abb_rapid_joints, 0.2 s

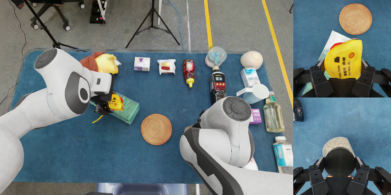R joints -11 -6 16 -156 2 150 53, 402 -225 126, 0 -1 -100, -100 9 0, 61. L joints -3 -1 -3 -139 -28 137 61, 482 149 190, 0 -33 -94, -100 1 -1, 64. Camera 258 -5 857, 36 2 -93, 7 -100 1
T_ROB_R: MoveAbsJ [-11.3,-5.7,15.7,-155.7,2.1,150.4,52.5], vmax, fine, tool0;
T_ROB_R: g_MoveTo 60.8;
T_ROB_L: MoveAbsJ [-3.2,-0.6,-2.7,-138.6,-28.3,136.7,60.7], vmax, fine, tool0;
T_ROB_L: g_MoveTo 64.0;

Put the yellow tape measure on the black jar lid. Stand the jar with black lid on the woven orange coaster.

T_ROB_R: MoveAbsJ [-7.9,-6.1,19.2,-153.5,3.6,147.6,56.3], vmax, fine, tool0;
T_ROB_R: g_MoveTo 20.7;
T_ROB_L: MoveAbsJ [-3.1,-6.9,-1.3,-143.2,-41.1,131.5,69.9], vmax, fine, tool0;
T_ROB_L: g_MoveTo 24.0;
